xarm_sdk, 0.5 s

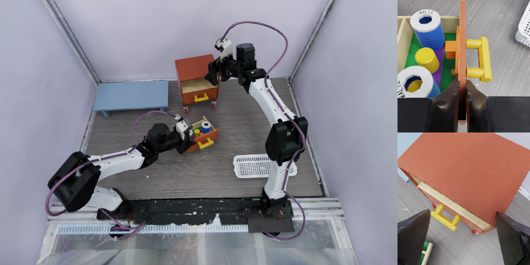R 517 -87 284, 65 67 -36, 72 -70 -2, 76. L 264 5 128, 45 -82 -35, -85 -51 10, 8. Camera -164 -24 929, 51 0 -86, -1 -100 -1
right.set_servo_cartesian([516.7, -86.8, 284.3, -177.6, -68.8, 43.5])
right.set_gripper_position(713)
left.set_servo_cartesian([264.3, 4.8, 128.4, 164.4, -68.9, -44.5])
left.set_gripper_position(74)

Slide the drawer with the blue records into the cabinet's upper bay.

right.set_servo_cartesian([558.3, -80.1, 298.8, -180.8, -75.4, 48.2])
right.set_gripper_position(714)
left.set_servo_cartesian([304.2, -18.0, 210.8, 175.3, -76.6, -70.0])
left.set_gripper_position(0)
